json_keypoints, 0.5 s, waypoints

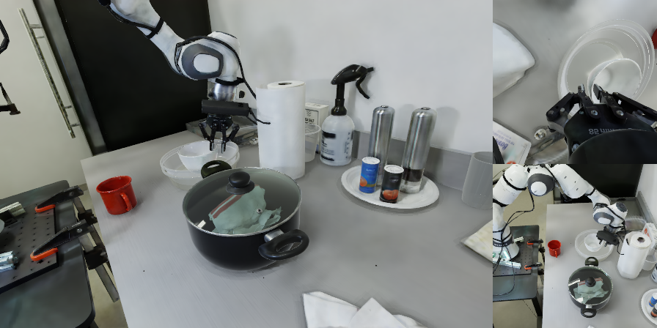R 621 8 86, -18 10 -98, -85 48 21, 29. Camera 256 -669 390, 52 74 -44, 79 -61 -9
{"arm": {"points": [642.5, -4.2, 203.4, 641.4, -3.5, 80.9, 599.7, 20.1, 91.3]}}

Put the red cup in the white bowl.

{"arm": {"points": [645.5, -8.7, 251.4, 644.6, -8.1, 128.9, 602.5, 15.7, 139.3]}}
